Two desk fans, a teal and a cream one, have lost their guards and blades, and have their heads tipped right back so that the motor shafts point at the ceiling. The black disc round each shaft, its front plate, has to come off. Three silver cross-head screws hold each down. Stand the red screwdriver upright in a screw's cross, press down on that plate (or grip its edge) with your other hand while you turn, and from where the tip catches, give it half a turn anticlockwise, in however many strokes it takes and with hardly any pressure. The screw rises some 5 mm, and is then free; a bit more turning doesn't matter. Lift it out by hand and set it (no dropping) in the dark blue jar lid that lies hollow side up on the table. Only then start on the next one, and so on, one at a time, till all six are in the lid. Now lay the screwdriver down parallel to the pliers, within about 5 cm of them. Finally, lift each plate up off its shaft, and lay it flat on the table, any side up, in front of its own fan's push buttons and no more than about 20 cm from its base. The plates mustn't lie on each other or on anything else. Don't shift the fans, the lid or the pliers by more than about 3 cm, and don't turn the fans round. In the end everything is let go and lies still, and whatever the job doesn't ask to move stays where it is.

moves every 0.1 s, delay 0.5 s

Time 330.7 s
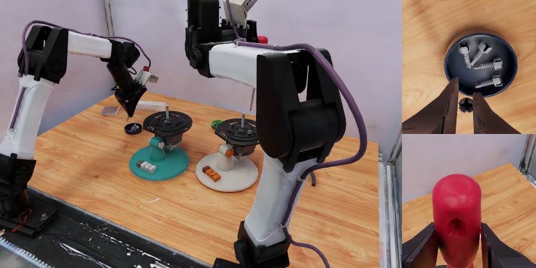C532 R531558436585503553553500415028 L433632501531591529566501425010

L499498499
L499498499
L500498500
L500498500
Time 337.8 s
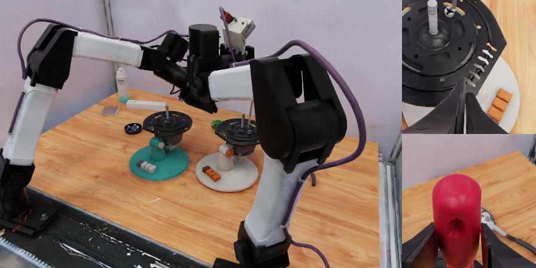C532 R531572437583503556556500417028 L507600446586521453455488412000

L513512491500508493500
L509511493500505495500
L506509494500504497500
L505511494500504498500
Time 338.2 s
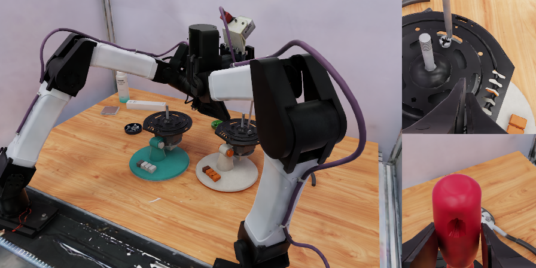C532 R531572437583503556556500417028 L515605443582513444444494417000

L504516493499504499500
L504519493498504499500
L504521493499503499500
L503520493499503499500
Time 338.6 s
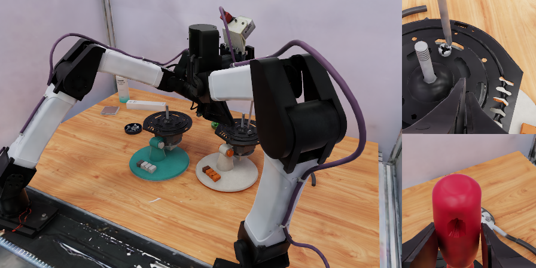C532 R531572437583503556556500417028 L517607442580510441441499419000

L503517492498503500500
L503514493498503500500
L503513493498503500500
L503513492498503501500
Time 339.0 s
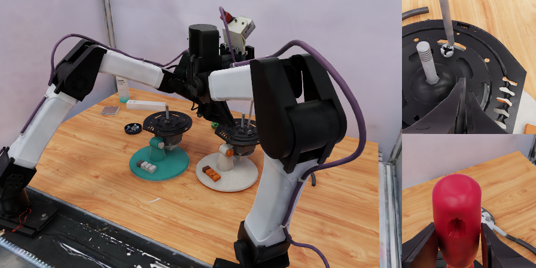C532 R531572437583503556556500417028 L517608442580509441441499420000

L502513492498503501500
L502513492498503501500
L501509494498502502500
L501509494498501502500
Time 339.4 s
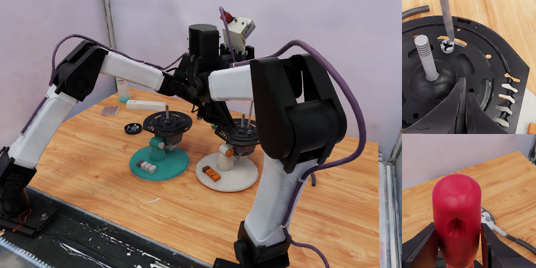C532 R531572437583503556556500417028 L517609442580509441441500420000

L500509496498500503500
L500509496498500504500
L500509497498500504500
L499509498498499504500
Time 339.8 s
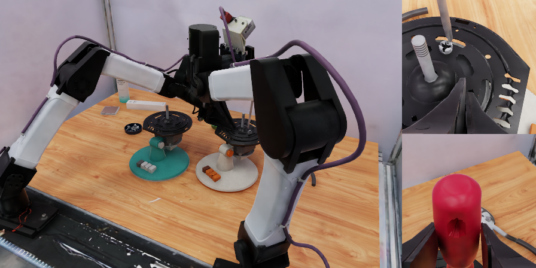C532 R531572437583503556556500417028 L518610442579507439439502421000

L499509499498499504500
R502501500500501500490 L500505499499500502500
R505502500500502500490 L500503500499500501500
R506502501500503500490 L500500500500500500500
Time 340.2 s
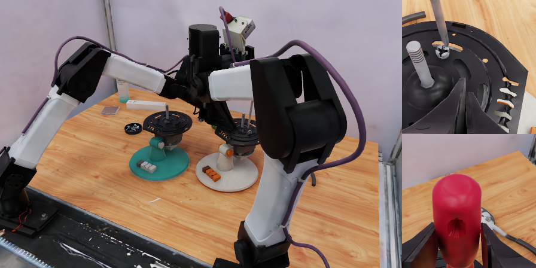C532 R531572437583503556556500417028 L518610441578507438438502422000

R504503501
R501504502
R500504502
R500504502
R500504502
R500504502
R500504502
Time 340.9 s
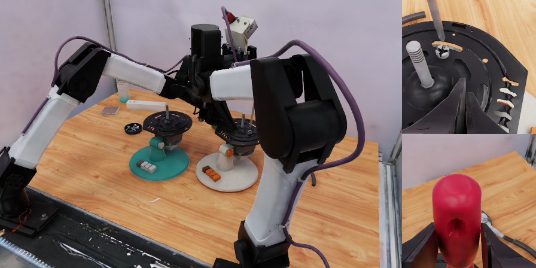C532 R533572436584503554554500416028 L518610441578507438438502422000

R500504502
R500504502
R500503501
hold
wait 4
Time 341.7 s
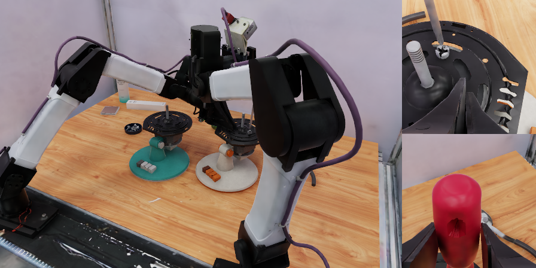C532 R532572437584503554554500416028 L518610441578507438438502422000

R499501500
R499502500498500499490
R499503500
R499503501
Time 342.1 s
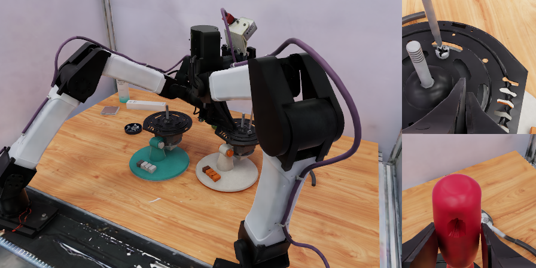C532 R533572437584503554554501416028 L518610441578507438438502422000

R499504501
R498504502
R498504502498499499490
R498504501
R499504501498500499490
R499504501
R498506502497500499490
R498508503496499498490
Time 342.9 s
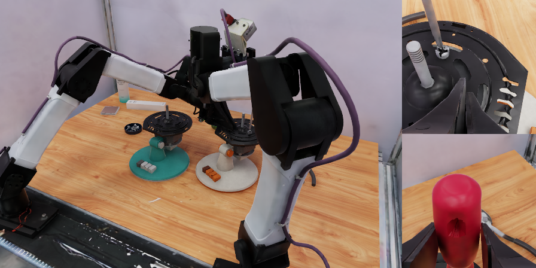C532 R532573437585503553553500415028 L518610441578507438438502422000

R498506503497499499490
R499505502497499499490
R498505502497499499490
R498505502497499499490
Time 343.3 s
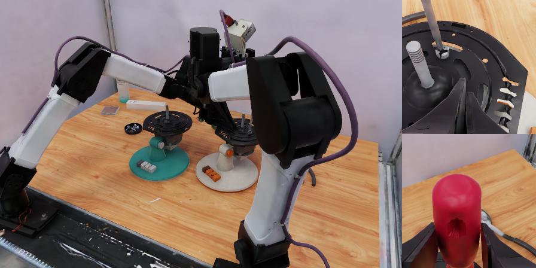C532 R532574438585503553553499415028 L518610441578507438438502422000

R498505502497499499490
R498505502497499499490
R498504502497499499490
R498504502497499499490
R499504501
R499504501
R500504500
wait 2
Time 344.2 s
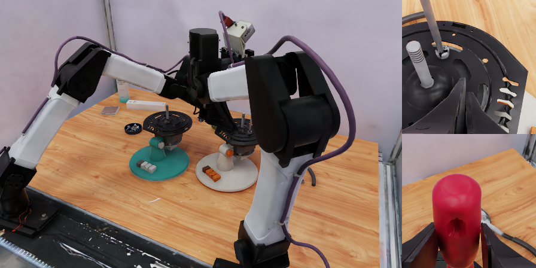C532 R532574438585503553553498415028 L518610441578507438438502422000

hold
R500503500499498500490
R500504500498496499490
R499506500497489499490
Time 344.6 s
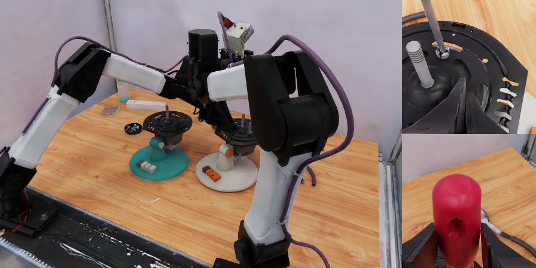C532 R532575438585504553553496415028 L518610441578507438438502422000

R498509500496483500490
R498510499496477500490
R497511500496473500490
R496511500495471500490
R495512500494470500490
R494513501494469499490
R492514500494469499490
R491515499494468499490
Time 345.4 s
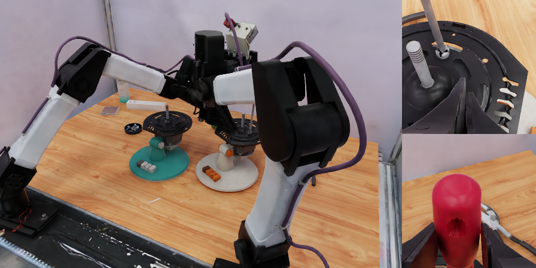C532 R533575438574504567567498426028 L518610441578507438438502422000

R491516499493468499490
R490516498494467498490
R489516497494467498490
R488516496494467498490
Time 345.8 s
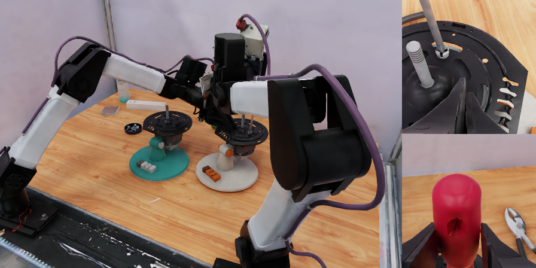C532 R533575438554506584584501446028 L518610441578507438438502422000

R487516495495467498490
R487515494495467498490
R487514494496467498490
R487513494497467498490
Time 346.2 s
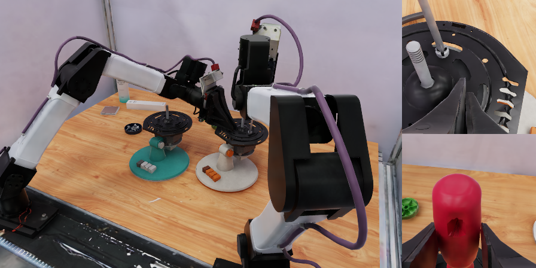C532 R534575439528506596596504472028 L518610441578507438438502422000

R486512496497466498490
R486511496498466498490
R486510495498466498490
R487509494499466499490
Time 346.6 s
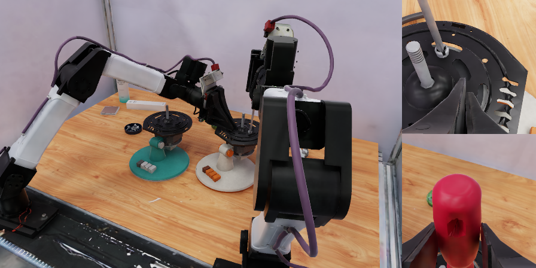C532 R534575438501506600600506499028 L518610441578507438438502422000

R487507494500466499490
R488506493500466499490
R488506492501466499490
R488503491503466499490
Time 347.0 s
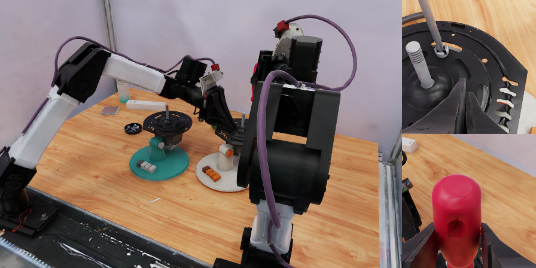C532 R534575439473505596596506527028 L518610441578507438438502422000

R489500490504467498490
R489499490504471498490
R490499490504475498490
R492496491505486497490
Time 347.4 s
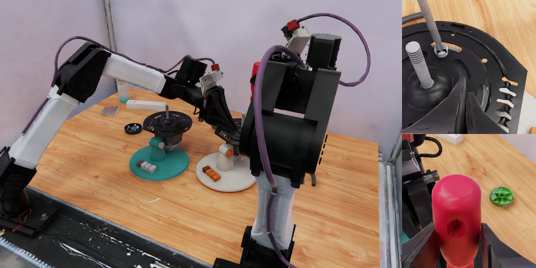C532 R534575439447505585585507553028 L518610441578507438438502422000

R494493492505496497490
R495489493506504497490
R496485494507508497490
R497482495507509497490
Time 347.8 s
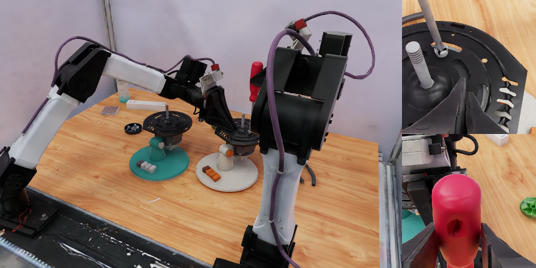C532 R533575439427504568568506573028 L518610441578507438438502422000

R499478496507507497490
R499475497505506498490
R498474497505505498490
R498471498504505498490
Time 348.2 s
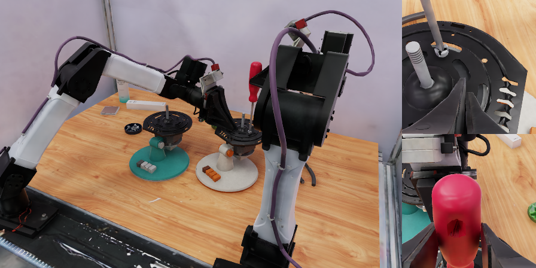C532 R532575438427503568568504573028 L518610441578507438438502422000

R499468499503505498490
R499470500504508497490
R499473500505511496490
R499478499506518495490
